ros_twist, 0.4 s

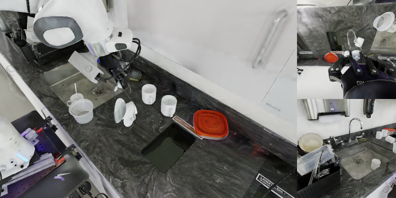R 416 -312 472, 25 -3 -97, 5 100 -2, 30. Camera 102 -749 924, 51 49 -71, 70 -72 1

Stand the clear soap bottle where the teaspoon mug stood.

twist: {linear: {x: -0.007, y: -0.058, z: -0.060}, angular: {x: 0.00, y: 0.00, z: 0.01}}
gripper: {position: 0.000}
